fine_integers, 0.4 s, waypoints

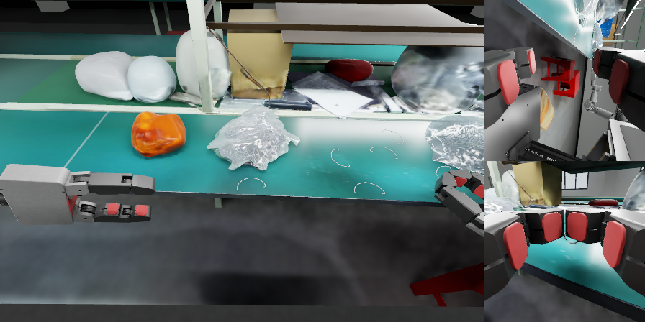R 579 -583 63, 91 41 -3, 41 -91 0, 2. L 493 261 48, 19 -93 -33, 1 -33 94, 106. Base. Head 0 46. Camera 137 1 579, 69 0 -72, 1 -100 0
57855,-58252,6333,-20126,-4356,-19605,186,49334,26141,4814,19044,1391,1766,10600,0,0,0,0,7993

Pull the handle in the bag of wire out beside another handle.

58665,-53415,12138,-21693,-1190,-21223,0,49485,26262,4756,18963,1408,1853,10600,2,-9,4,-1,7959
